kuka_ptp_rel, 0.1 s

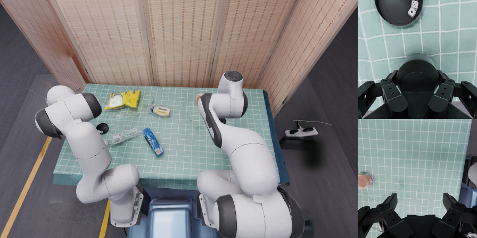R joints -1 -42 1 -153 1 113 44, 335 -249 312, 3 0 -100, -100 -1 -3, 85. L joints 21 28 19 -124 -17 149 108, 425 612 39, 0 -1 -100, -98 18 0, 70. Camera -196 -50 1195, 51 1 -86, 1 -100 0

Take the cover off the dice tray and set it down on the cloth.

L: PTP_REL {A1 -0.01, A2 -0.07, A3 0.05, A4 -0.01, A5 0.01, A6 -0.11, A7 0.01}
L: GRIP(30.0)
